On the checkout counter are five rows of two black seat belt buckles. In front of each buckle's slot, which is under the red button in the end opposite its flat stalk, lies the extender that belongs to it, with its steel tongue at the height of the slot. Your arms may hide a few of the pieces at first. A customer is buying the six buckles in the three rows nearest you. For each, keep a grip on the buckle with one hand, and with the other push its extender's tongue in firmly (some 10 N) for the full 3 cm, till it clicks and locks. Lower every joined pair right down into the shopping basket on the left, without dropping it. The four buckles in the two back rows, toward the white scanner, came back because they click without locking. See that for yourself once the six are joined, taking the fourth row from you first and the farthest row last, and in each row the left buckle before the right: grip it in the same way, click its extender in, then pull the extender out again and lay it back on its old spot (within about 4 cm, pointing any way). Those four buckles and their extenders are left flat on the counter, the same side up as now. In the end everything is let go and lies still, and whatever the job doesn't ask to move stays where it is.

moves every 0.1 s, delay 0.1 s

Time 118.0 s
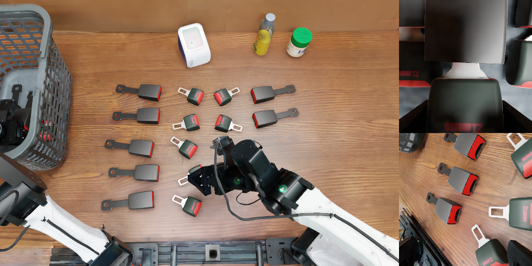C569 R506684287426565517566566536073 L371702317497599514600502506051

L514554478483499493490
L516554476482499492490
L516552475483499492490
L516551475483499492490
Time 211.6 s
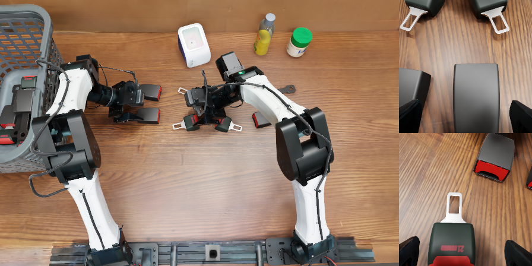C569 R500706339429569487473491596068 L461706346571570504495511401072

R500526497495498498500 L503531496493501497500
R499519499497499499500 L502535495492500497500
R499515501498499500500 L502534493491500497500
R501517502498500498500 L501534492491500498500
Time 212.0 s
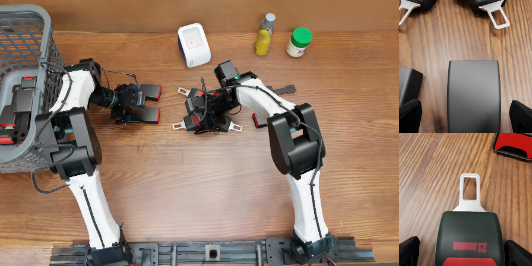C569 R501716336432570480472500596068 L462711345573569501495507400072

R502520503499500497500 L500536491491500500500
R503523502498501496500 L498535491491500501500
R504528499496501495500 L498535489491500502500
R505528498496501494462 L498530490492500502460
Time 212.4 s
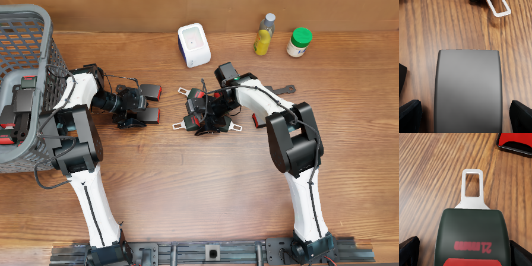C569 R501718336431569479471501596068 L462717344573568498495502400072

R505527498497501493462 L498524491493500501460
R506527496497501492482 L499522491493500501478
R505527496497501492481 L499522491493500501482
R506527496497501492481 L499522491493500501482
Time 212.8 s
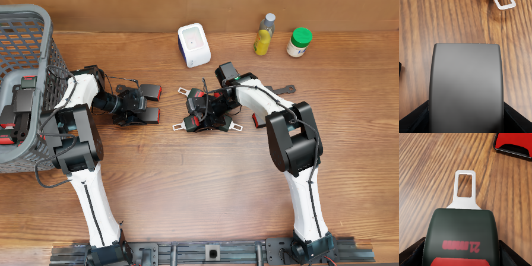C569 R501718337429567479471500596051 L462719344573568497495502400049

R506527496497501492490 L499522491493500501482
R503505502502501494490 L499498498499500501490
R500483507507501496490 L499476504505500501490
R498463510511501499490 L501453509511499499490
R497445513515501501490 L503430513516499498490
R497439500512502502490 L509420505516499496490
R496441486508502502490 L516420495513499494490
